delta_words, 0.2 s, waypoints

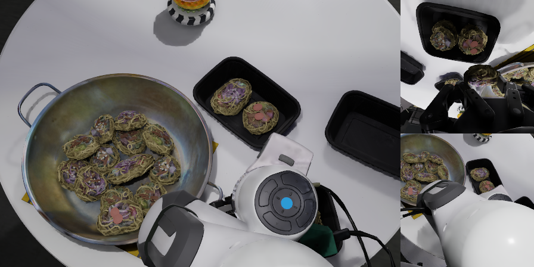R 80 956 388, -3 92 38, -95 8 -29, 59. Camera 1105, 0 88 47, 100 0 0

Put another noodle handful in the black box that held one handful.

R right 16 down 14 near 9 tipaway 1 tipleft 1 close 40
